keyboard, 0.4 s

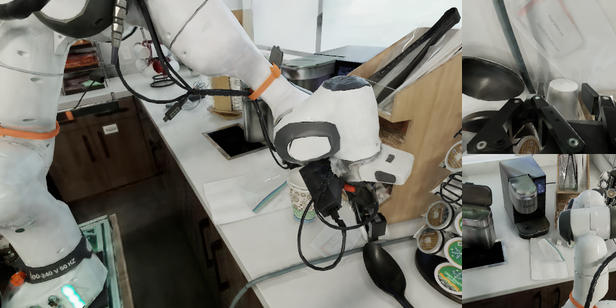R 255 458 432, 26 97 1, -3 0 100, 50. Camera 488, -5 49 87, 100 10 0

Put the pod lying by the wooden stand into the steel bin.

> x40
